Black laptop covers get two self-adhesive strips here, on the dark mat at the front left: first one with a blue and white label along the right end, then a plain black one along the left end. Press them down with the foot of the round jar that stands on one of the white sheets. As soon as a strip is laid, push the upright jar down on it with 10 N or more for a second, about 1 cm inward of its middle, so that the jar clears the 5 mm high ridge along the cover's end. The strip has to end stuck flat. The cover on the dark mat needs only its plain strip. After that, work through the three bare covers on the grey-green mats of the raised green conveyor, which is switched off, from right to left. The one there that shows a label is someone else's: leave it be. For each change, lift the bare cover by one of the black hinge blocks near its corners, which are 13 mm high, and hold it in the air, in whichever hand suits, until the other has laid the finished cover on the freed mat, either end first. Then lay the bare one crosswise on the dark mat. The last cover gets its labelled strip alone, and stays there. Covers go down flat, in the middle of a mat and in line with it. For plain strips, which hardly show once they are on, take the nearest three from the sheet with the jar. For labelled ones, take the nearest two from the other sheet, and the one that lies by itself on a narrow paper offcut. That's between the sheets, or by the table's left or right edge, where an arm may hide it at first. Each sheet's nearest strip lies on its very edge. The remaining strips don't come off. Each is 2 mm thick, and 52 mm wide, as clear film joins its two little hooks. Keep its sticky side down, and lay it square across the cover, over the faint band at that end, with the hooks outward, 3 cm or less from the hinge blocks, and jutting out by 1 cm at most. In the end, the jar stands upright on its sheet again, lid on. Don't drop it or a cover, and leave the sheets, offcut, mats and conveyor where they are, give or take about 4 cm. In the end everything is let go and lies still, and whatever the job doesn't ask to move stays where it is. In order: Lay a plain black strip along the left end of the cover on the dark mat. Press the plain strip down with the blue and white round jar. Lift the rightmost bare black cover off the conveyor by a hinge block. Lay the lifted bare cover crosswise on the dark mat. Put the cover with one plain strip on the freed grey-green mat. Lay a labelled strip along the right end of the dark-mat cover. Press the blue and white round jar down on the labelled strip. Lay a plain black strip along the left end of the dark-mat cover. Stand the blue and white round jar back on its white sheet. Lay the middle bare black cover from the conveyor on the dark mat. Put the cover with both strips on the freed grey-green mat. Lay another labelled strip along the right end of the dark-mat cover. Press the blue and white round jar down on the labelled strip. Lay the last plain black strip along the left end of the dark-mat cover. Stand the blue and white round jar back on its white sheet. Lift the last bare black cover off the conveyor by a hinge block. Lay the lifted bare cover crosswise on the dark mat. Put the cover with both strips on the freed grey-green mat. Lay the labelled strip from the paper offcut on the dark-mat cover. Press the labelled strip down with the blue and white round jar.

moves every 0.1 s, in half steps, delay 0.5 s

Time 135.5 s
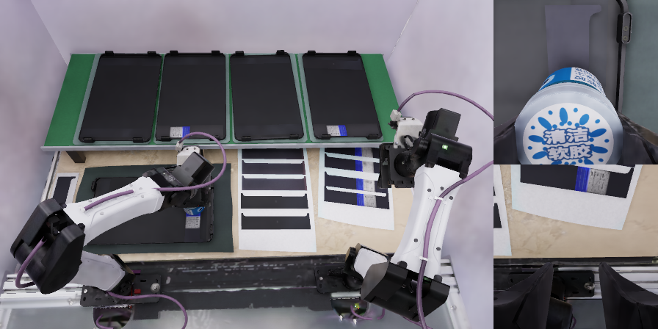C560 R592688346499590543600500502040 L468726352502586551600497501067

L498504496
hold
hold
L498504499
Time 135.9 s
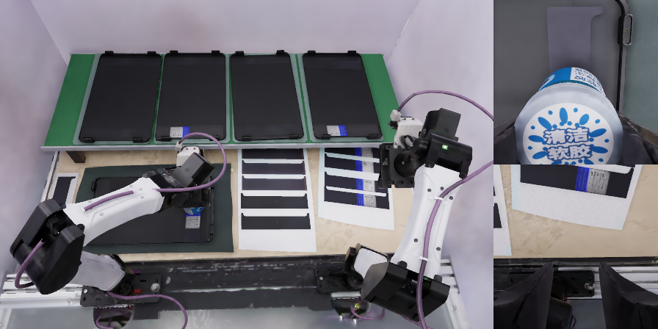C560 R592688346499590543600500502040 L467726352502586552600497502067

L498506499
L498510499496500502490
L498512499
L500512500495500504524
L498514499495500504524
L498514499495500504521
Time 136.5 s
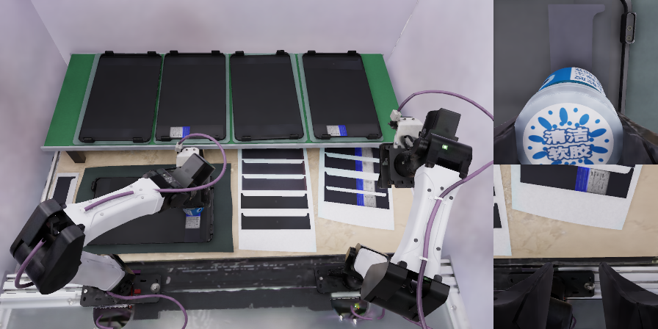C560 R592688346499590543600500502040 L467727351501586551600498502067

L500514497495500504500
L498514496495500504500
L498514496494500505500
L497510490494500505500
